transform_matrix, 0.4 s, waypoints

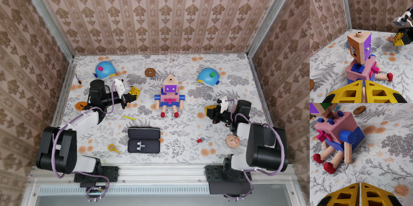R 301 -235 84, 62 68 -39, 59 -73 -34, 0. L 327 104 212, 38 -91 -17, -93 -38 -4, 0. Camera -154 6 958, 49 2 -87, 0 -100 -3
right matrix: 0.518 0.592 0.617 0.301 0.020 -0.729 0.684 -0.235 0.855 -0.342 -0.389 0.084; gripper: 0.000
left matrix: 0.024 -0.926 0.378 0.327 -0.169 -0.376 -0.911 0.104 0.985 -0.042 -0.165 0.212; gripper: 0.000

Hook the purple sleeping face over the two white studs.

right matrix: 0.701 0.402 0.589 0.245 0.131 -0.885 0.448 -0.286 0.701 -0.237 -0.673 0.078
left matrix: 0.107 -0.900 0.423 0.323 -0.241 -0.436 -0.867 0.125 0.965 -0.009 -0.263 0.186
